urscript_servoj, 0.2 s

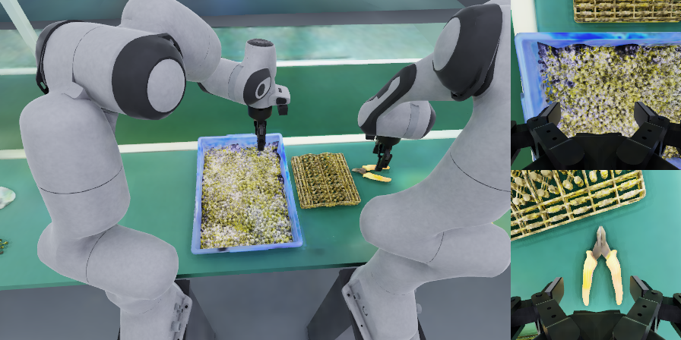R joints -23 5 6 -151 -2 155 -135, 410 -420 84, -1 -1 -100, 97 -25 -1, 76. L joints -21 16 -13 -121 2 133 11, 468 -13 154, -6 0 -100, -100 0 6, 85. Camera -236 50 858, 63 -4 -77, -7 -100 0
servoj([-0.3969, 0.0808, 0.1103, -2.6370, -0.0380, 2.7092, -2.3617]) # right
rq_move(27) # right
servoj([-0.3598, 0.2717, -0.2183, -2.1074, 0.0299, 2.3168, 0.1860]) # left
rq_move(0) # left

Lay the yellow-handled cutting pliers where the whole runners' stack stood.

servoj([-0.3994, 0.1387, 0.1060, -2.6148, -0.0519, 2.7455, -2.3768]) # right
